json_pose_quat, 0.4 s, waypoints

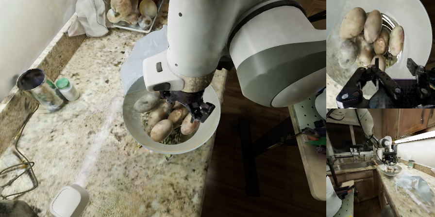R 581 135 133, 0 0 -100, -84 54 0, 65. Camera 615 361 585, 4 -46 -89, -100 -7 -1
{"arm": {"position": [0.581, 0.135, 0.133], "rotation": [0.001, 0.479, -0.878, 0.000], "gripper": 0.065}}

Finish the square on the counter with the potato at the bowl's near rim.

{"arm": {"position": [0.562, 0.128, 0.143], "rotation": [0.000, 0.480, -0.877, 0.000], "gripper": 0.066}}
